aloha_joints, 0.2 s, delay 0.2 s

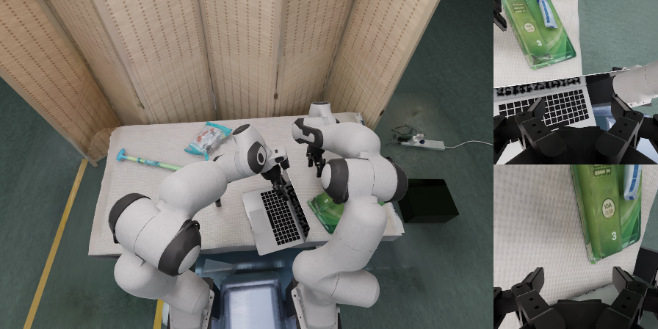R joints -22 25 19 -109 -11 107 34, 504 -303 120, -44 -3 -90, -87 -23 43, 85. L joints -29 -4 -7 -132 -45 122 30, 337 -138 255, -32 -50 -80, -93 -1 38, 85. Camera -146 1 1254, 52 1 -85, -2 -100 -2
[-0.507, -0.061, -0.114, -2.311, -0.778, 2.127, 0.515, 1.00, -0.376, 0.440, 0.326, -1.911, -0.198, 1.868, 0.601, 1.00]

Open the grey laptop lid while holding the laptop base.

[-0.492, -0.116, -0.102, -2.335, -0.725, 2.075, 0.474, 1.00, -0.374, 0.439, 0.327, -1.912, -0.198, 1.876, 0.604, 1.00]
